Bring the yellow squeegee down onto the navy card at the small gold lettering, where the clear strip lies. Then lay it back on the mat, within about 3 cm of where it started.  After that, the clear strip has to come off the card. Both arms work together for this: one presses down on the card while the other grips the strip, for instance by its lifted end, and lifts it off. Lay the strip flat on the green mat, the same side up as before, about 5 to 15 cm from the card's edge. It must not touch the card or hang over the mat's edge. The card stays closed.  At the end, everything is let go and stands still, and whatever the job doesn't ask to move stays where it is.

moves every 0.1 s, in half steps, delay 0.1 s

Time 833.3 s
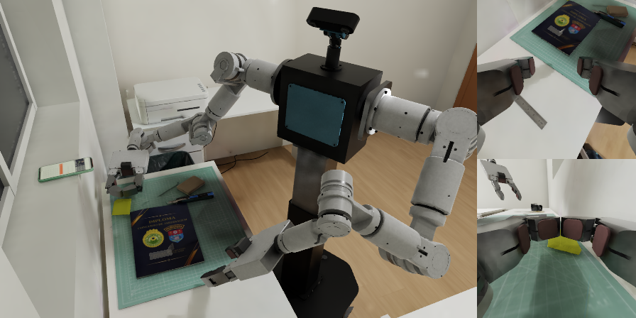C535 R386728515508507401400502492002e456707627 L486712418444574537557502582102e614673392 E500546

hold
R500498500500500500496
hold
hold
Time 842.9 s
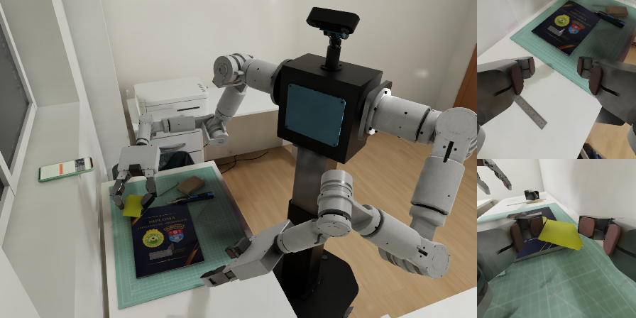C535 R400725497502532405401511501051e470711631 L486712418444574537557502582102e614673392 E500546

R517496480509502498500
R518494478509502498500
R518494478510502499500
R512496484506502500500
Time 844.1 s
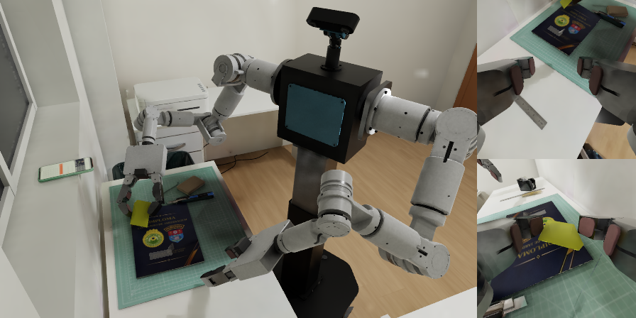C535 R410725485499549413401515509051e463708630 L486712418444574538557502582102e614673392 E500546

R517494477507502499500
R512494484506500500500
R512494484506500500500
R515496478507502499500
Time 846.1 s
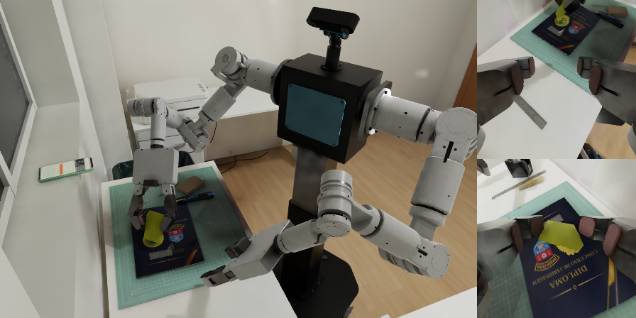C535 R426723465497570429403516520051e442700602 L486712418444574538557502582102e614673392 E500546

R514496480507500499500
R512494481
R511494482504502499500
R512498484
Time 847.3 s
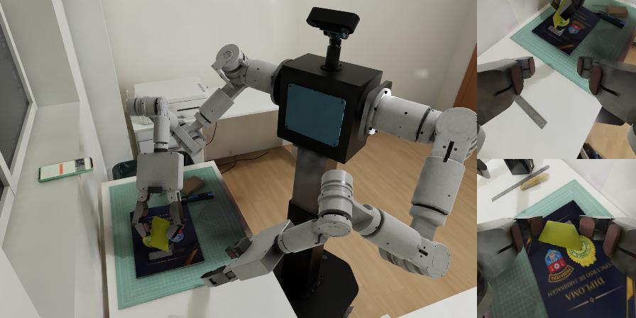C535 R433721456498576435404516523051e437694584 L486712418444574537557502582102e614673392 E500546

R505498493
R504498496501500499500
R504498496
R503498495
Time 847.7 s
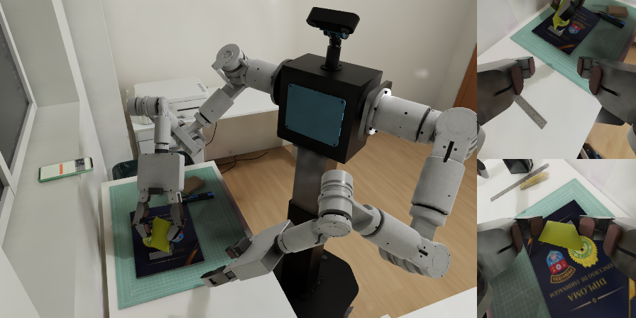C535 R434721455497577437404516524051e437693582 L486712418444574537557502582102e614673392 E500546

R502500496
R500500497
R501502499
R501504499
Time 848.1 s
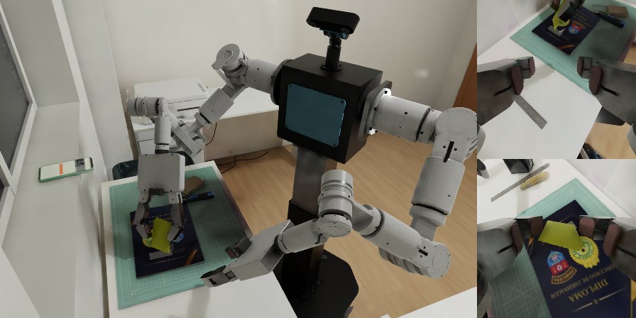C535 R434722454498578437404516524051e437693581 L486712418444574537557502582102e614673392 E500546

R500504500
R500504500
R500504500
R501504501
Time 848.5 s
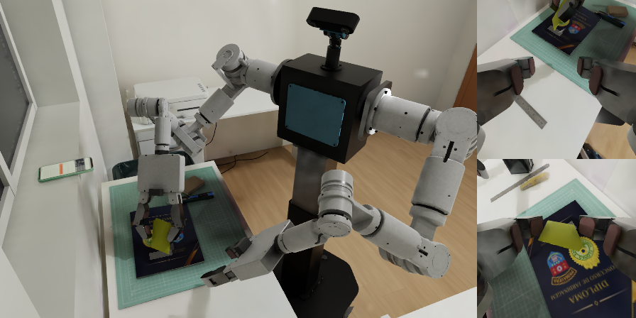C535 R434722454498577437404516524051e437693581 L486712418444574537557502582102e614673392 E500546

R501504501
R500504500
hold
hold
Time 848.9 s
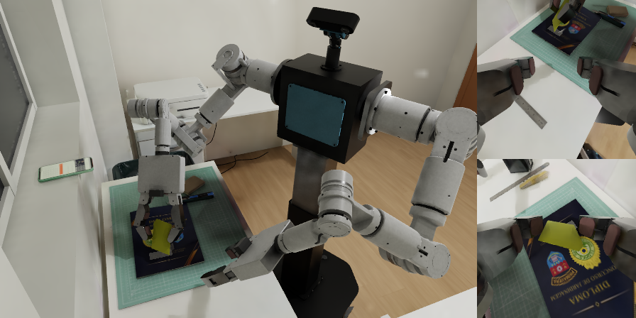C535 R434723454498577437404517524051e438694582 L486712418444574537557502582102e614673392 E500546

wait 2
R497508505501498499500
R494516511500496497500
R492516512
R495510510
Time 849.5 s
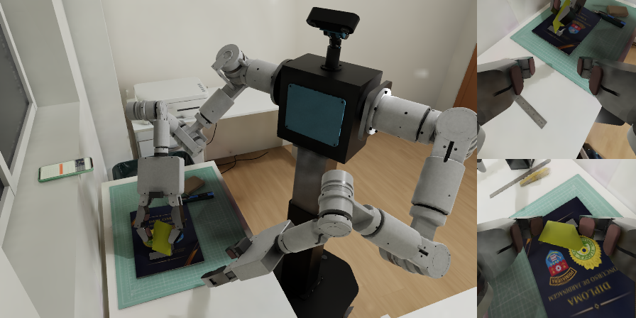C535 R434725455500578437404517522051e438694583 L486712418444574537557502582102e615673392 E500546

R497510505499500498500
R497514505497500497500
R495516507
R497510505
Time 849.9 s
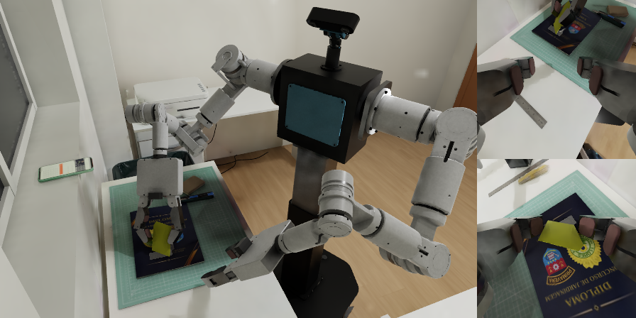C535 R433728456501577436404519521051e439696587 L486712418444574537557502582102e615673392 E500546

R497508503
R496510501
R496510501
R494508500
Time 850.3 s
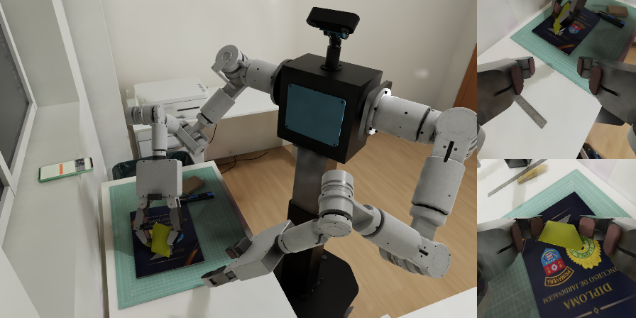C535 R433729456501576435404519521051e440697588 L486712418444574537557502582102e615673392 E500546

R493504498501500502500
R496502498
R496502498503500503500
R495502497502500506500
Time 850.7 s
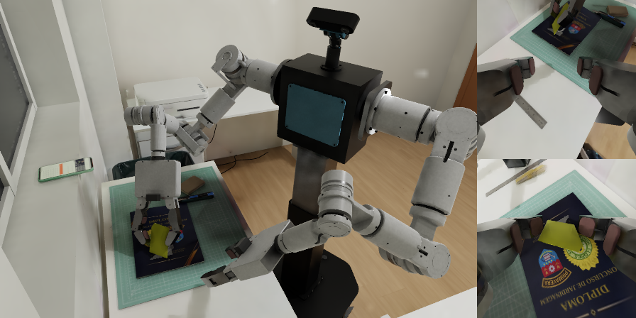C535 R431729455500576436404518521051e440697588 L486712418444574537557502582102e614673392 E500546

R496500496
hold
R497496500
R497490500
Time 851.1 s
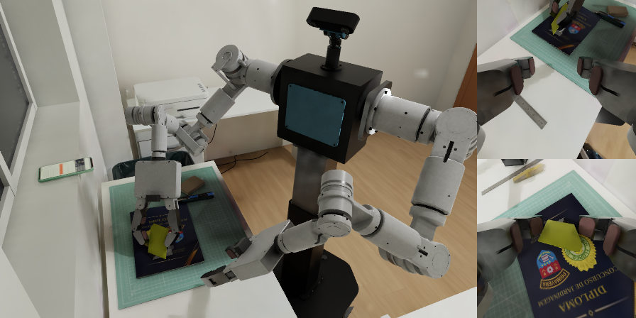C535 R430729455498577436404516521051e439696587 L486712418444574537557502582102e614673392 E500546

R499488501
R497486500
R499492499
hold
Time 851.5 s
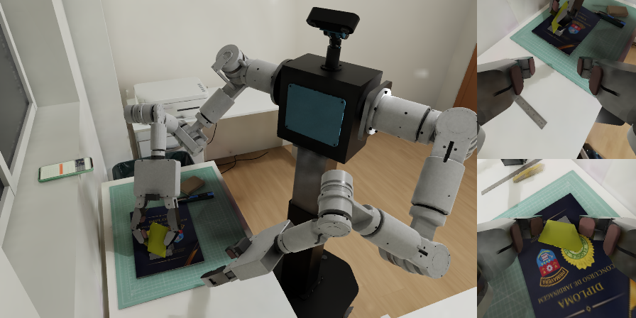C535 R430728455498578437404515522051e438695586 L486712418444574537557502582102e614673392 E500546

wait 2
R503506503501498501500
R507514507
R505516506
R503516503
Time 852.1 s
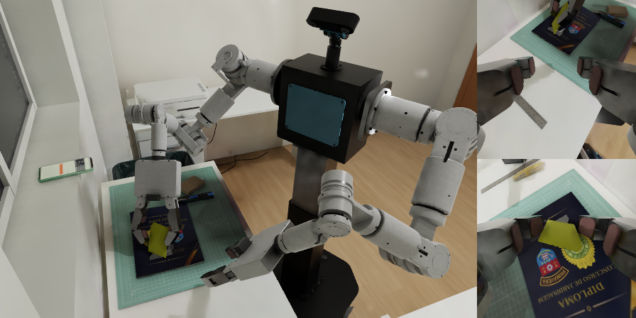C535 R430729456498578437403515521051e439695586 L486712418444574537557502582102e614673392 E500546

R504510504500500497500
R505506506499500496500
R505506506498500494500
R505506506498500494500
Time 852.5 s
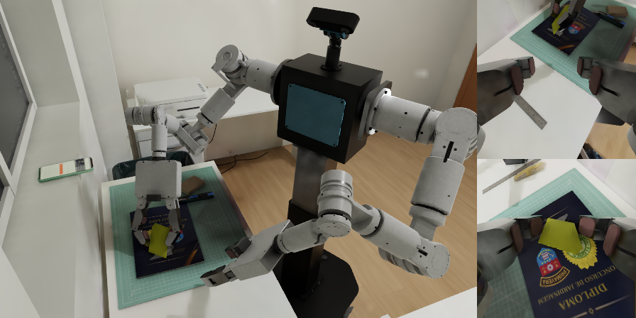C535 R431730456499577436404516521051e440697588 L486712418444574538557502582102e614673392 E500546

R502504506
R501502504
R500494503
R499488501
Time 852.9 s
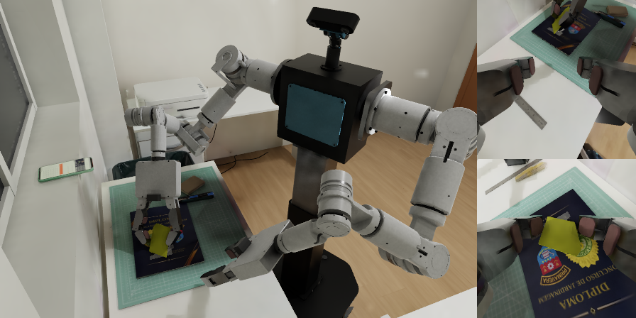C535 R431731457501576435404519520051e440698590 L486712418444574538557502582102e614673392 E500546

R494482502
R493480504
R488480505501500501500
R487482506501500504500
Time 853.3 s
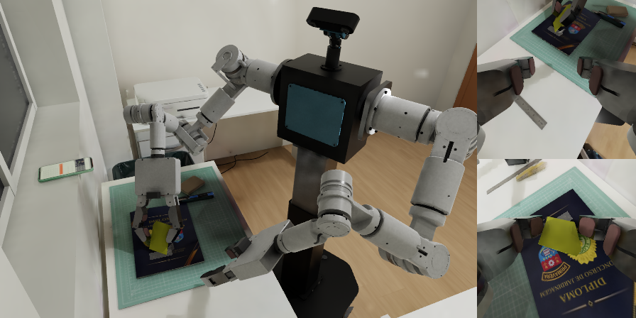C535 R431729458501577436404519520051e439697589 L486712418444574538557502582102e614673392 E500546

R493490504
R499496501
hold
hold
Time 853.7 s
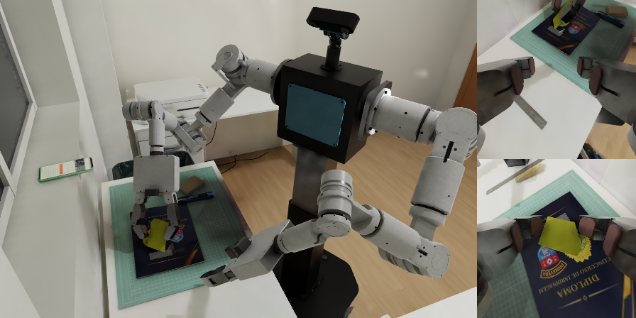C535 R430727459500577437404517521051e438695589 L486712418444574538557502582102e614673392 E500546

hold
R495500510
R492500521
R493502517
R492502518499498501500
R490500522496498501500
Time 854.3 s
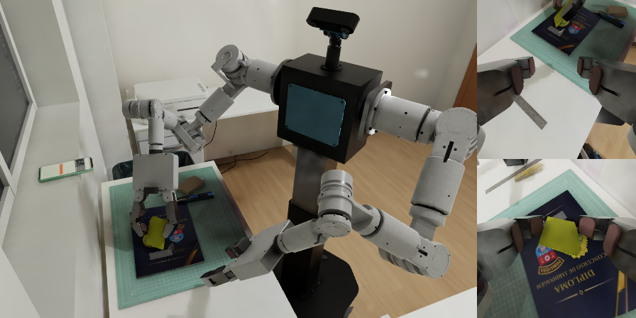C535 R428726462500577436404517521051e437695591 L486712418444574537557502582102e614673392 E500546

R488502526
R490504528497500503500
R492502518
R493504519498498501500
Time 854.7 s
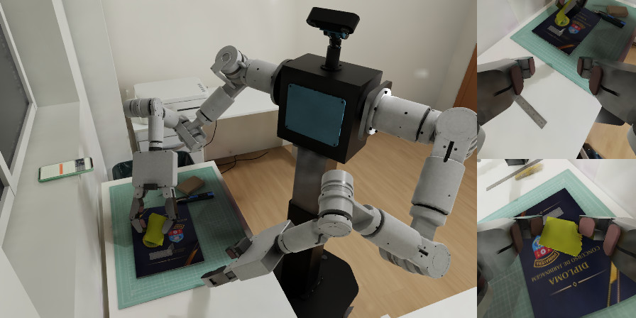C535 R426727466500575434403516519051e438697598 L486712418444574537557502582102e615673392 E500546

R491502524
R488502526497500500500
R488500526496498501500
R488504529
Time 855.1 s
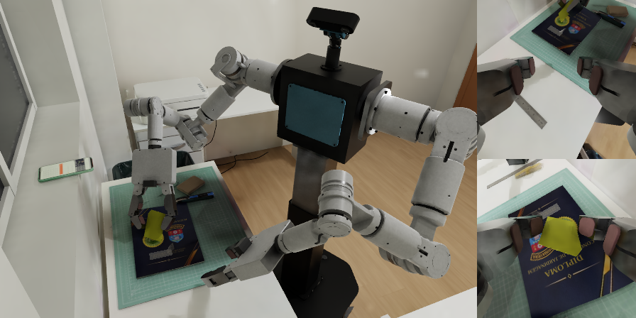C535 R425727471500574433403516518051e440698604 L486712418444574537557502582102e614673392 E500546

R493504517
R492502515497500503500
R490500522
R491504529497498500500
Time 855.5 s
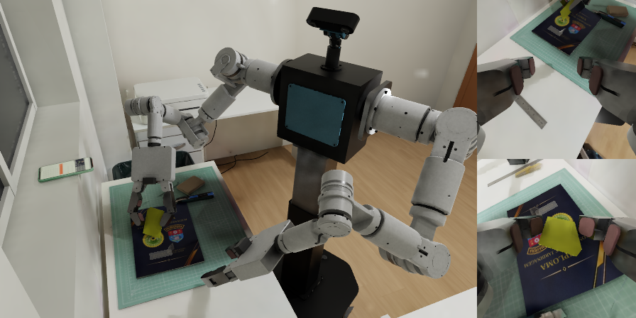C535 R423727476500573431403515517051e442699611 L486712418444574537557502582102e614673392 E500546

R490502528496498501500
R490502522
R492502521498500501500
R490502525496498501500
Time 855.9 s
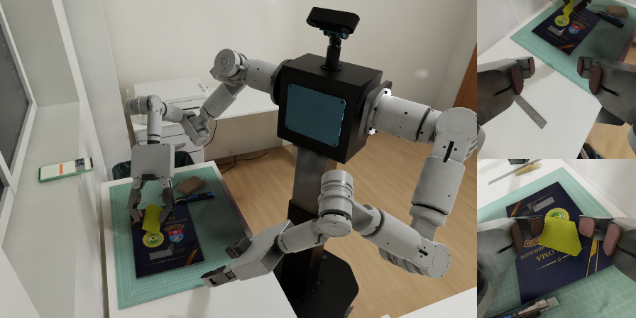C535 R421728481500571430402515515051e444700617 L486712418444574537557502582102e614673392 E500546

R490502528496498501500
R490504528497500503500
R493502517
R493502517497498500500
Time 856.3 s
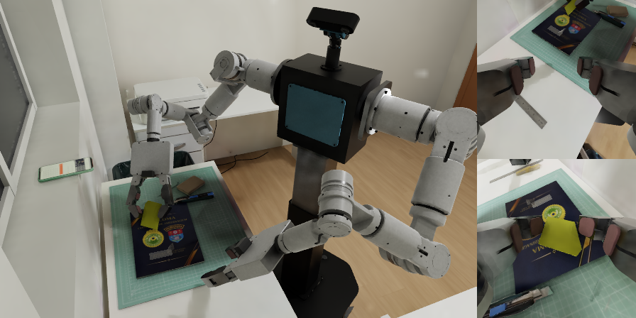C535 R419728486499569428402514514051e447701624 L486712418444574537557502582102e614673392 E500546

R490500522
R490504528497500500500
R492502521
R493504522497498503500
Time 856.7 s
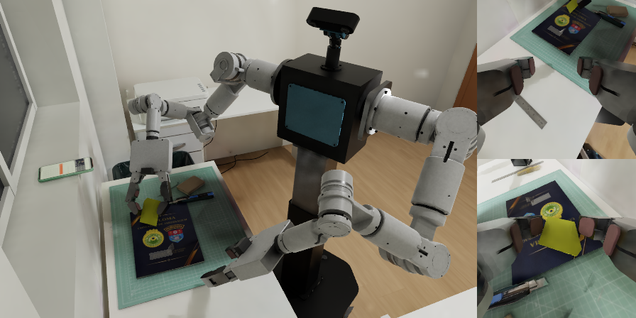C535 R417728490500567426402513512051e450701628 L486712418444574537557502582102e614673392 E500546

R490500525
R490504528496500501500
R490502519
R493504519
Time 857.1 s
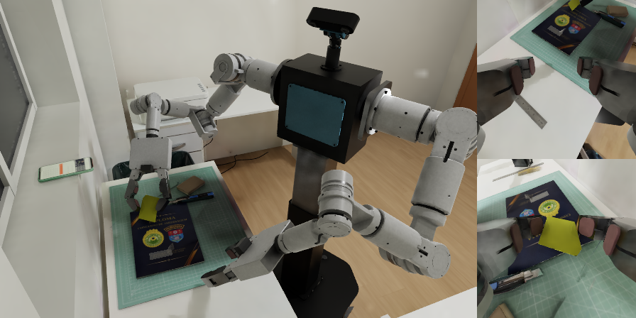C535 R415728495499565424401512511051e454701634 L486712418444574537557502582102e614673392 E500546

R491502524497498503500
R490502528
R495502518
R493502517497498500500
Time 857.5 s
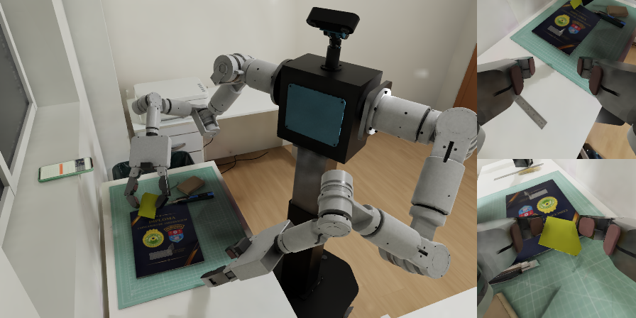C535 R413728500499564423401511510051e457701638 L486712418444574537557502582102e614673392 E500546

R490502522496498501500
R490502525496500501500
R491502526496498501500
R490502528496498501500
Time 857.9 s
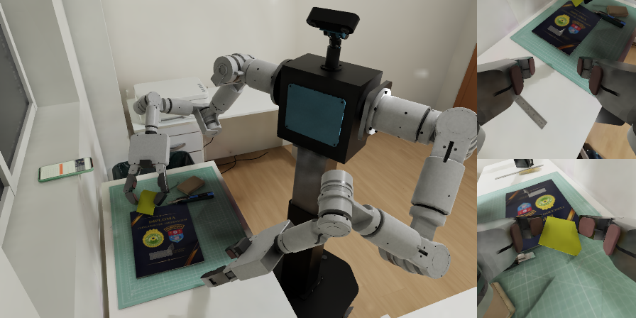C535 R411728504499562421401510509051e460701641 L486712418444574537557502582102e614673392 E500546

R488502526496498501500
R490502525496500501500
R488502526497500503500
R491504526497498503500e514494519
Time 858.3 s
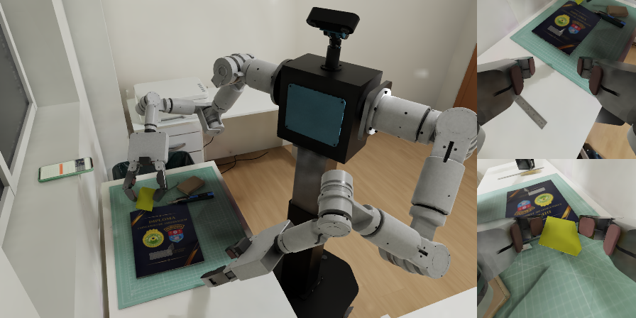C535 R408729510499559419401509507051e464702645 L486712418444574537557502582102e614673392 E500546

R491504526496498501500
R490504528
R488502526496500501500
R490502525494498502500
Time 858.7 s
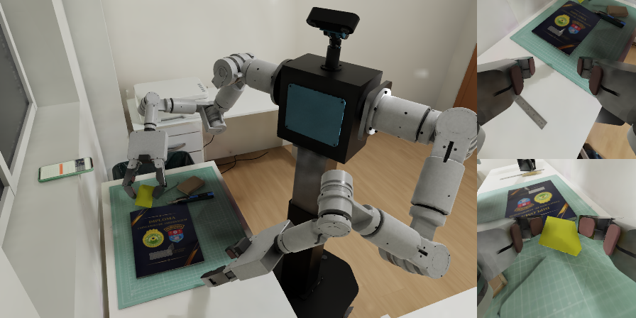C535 R407729515500557418401508506051e467701648 L486712418444574537557502582102e614673392 E500546

R488504526
R490504525496500501500
R490504525494498502500
R490508525
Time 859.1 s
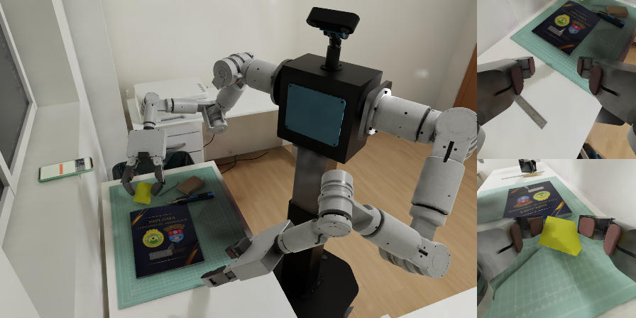C535 R404730521500553415400506504051e470702650 L486712418444574537557502582102e614673392 E500546

R490506525497500503500
R490504525496498501500
R490506525496498501500
R487506525
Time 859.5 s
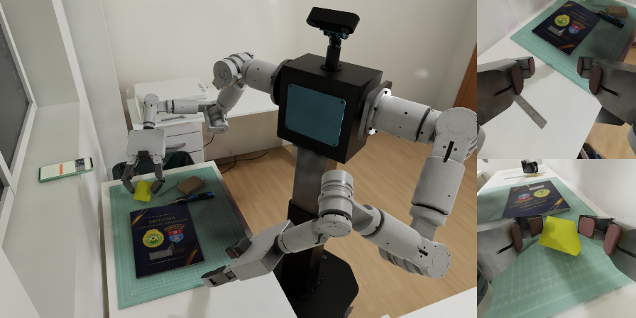C535 R402731526501551414400505502051e472702651 L486712418444574537557502582102e614673392 E500546

R495504515497500500500
R495504515496498501500
R490508522
R489510523496500501500
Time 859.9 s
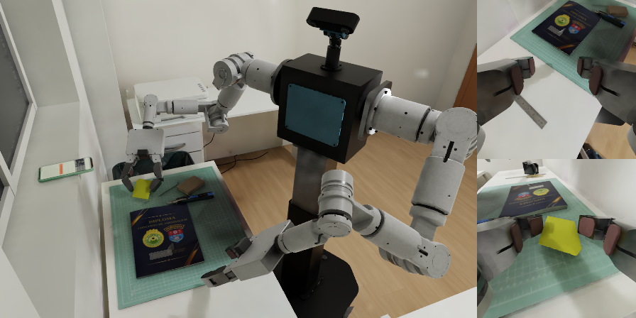C535 R400732530501549413400504501051e473702651 L486712418444574537557502582102e615673392 E500546

R490510522
R491512524496498501500
R493508517
R492504512
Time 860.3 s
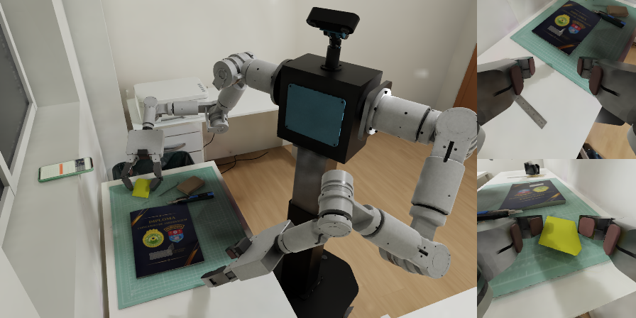C535 R399735535501546411400503500051e474702651 L486712418444574537557502582102e615673392 E500546

R493504514
R497504508500500500540
R500500503500500500540
R500500500500500500530
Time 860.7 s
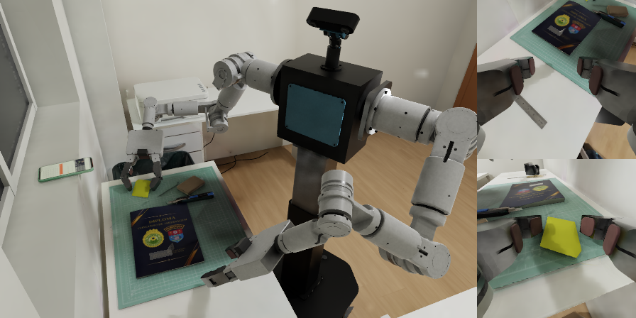C535 R398736537501545411400503500074e474702652 L486712418444574537557502582102e614673392 E500546

R500500500500500500513
hold
hold
hold
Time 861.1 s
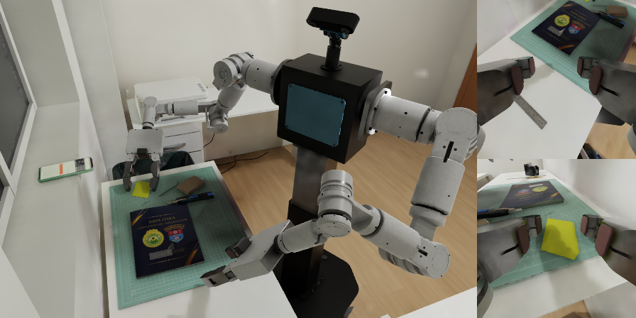C535 R397735538501545411400503501093e474702652 L486712418444574537557502582102e614673392 E500546

hold
R500492500
R500484500
R500478500500500500505
R500472500500500500509
R500474500
